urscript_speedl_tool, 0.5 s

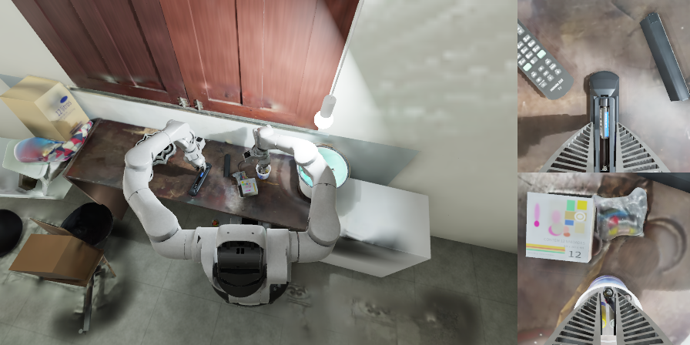R 28 1343 761, 1 100 1, -33 0 95, 17. L -309 1333 757, 3 100 7, 93 0 -37, 25. Camera 1403, 1 87 49, 100 -1 0

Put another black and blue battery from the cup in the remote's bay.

speedl(in_tool([-0.001, 0.000, 0.000, 0.00, -0.01, -0.01]), a=5) # right
rq_move(243) # right
speedl(in_tool([0.004, 0.000, -0.002, 0.00, 0.01, 0.00]), a=5) # left
rq_move(198) # left
